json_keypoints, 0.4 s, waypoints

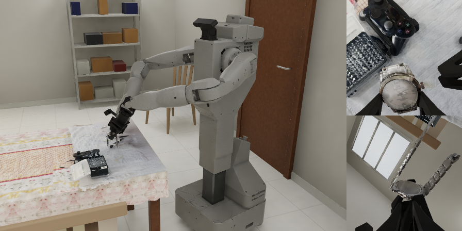R 704 -89 160, 64 77 0, -65 55 -53, 13. L 727 -34 165, 35 -35 -87, -81 -58 -9, 40. Base. Camera 1411 1511 879, -54 -77 -34, -82 57 0
{"right": {"points": [627.0, -180.9, 160.1, 715.0, -98.0, 168.3, 693.4, -80.0, 150.9]}, "left": {"points": [685.4, 7.9, 268.7, 703.0, -51.7, 161.9, 751.5, -17.3, 167.3]}, "base": [0.0, 0.0, 0.000]}

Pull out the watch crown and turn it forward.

{"right": {"points": [627.7, -177.0, 159.9, 715.5, -94.0, 168.1, 693.9, -76.0, 150.8]}, "left": {"points": [685.4, 7.9, 268.8, 719.1, -40.3, 163.7, 735.3, -28.8, 165.5]}, "base": [0.0, 0.1, 0.000]}
